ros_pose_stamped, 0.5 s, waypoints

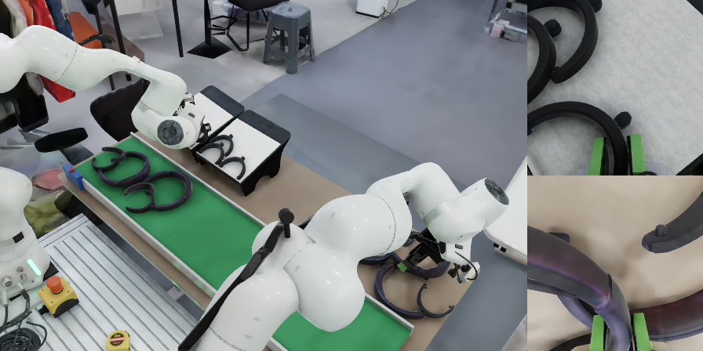R 694 -447 42, -14 35 -93, -99 0 15, 15. L 625 338 94, 60 52 -60, 77 -58 26, 14. Camera -104 -720 1051, 52 52 -67, 71 -71 0
right_pose: {position: {x: 0.6945, y: -0.4466, z: 0.0423}, orientation: {x: -0.686, y: 0.703, z: 0.176, w: 0.071}}
right_gripper: {position: 0.0149}
left_pose: {position: {x: 0.6248, y: 0.3380, z: 0.0940}, orientation: {x: -0.774, y: -0.449, z: -0.439, w: 0.084}}
left_gripper: {position: 0.0136}

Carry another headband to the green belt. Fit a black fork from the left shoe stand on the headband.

right_pose: {position: {x: 0.6945, y: -0.4466, z: 0.0673}, orientation: {x: -0.686, y: 0.703, z: 0.176, w: 0.071}}
right_gripper: {position: 0.0000}
left_pose: {position: {x: 0.6178, y: 0.3365, z: 0.1120}, orientation: {x: -0.773, y: -0.450, z: -0.439, w: 0.085}}
left_gripper: {position: 0.0000}
